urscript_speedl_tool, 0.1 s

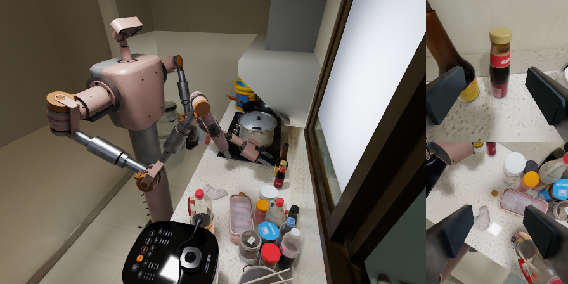R 56 556 731, 39 92 12, 28 0 -96, 54. L 316 741 900, 85 41 -33, -37 2 -93, 64. Camera 907, 0 56 83, 100 0 0

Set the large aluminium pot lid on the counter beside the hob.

speedl(in_tool([0.000, 0.000, 0.000, 0.00, 0.00, 0.00]), a=5) # right
rq_move(78) # right
speedl(in_tool([0.107, 0.008, -0.179, 0.12, -0.36, -0.17]), a=5) # left
rq_move(46) # left
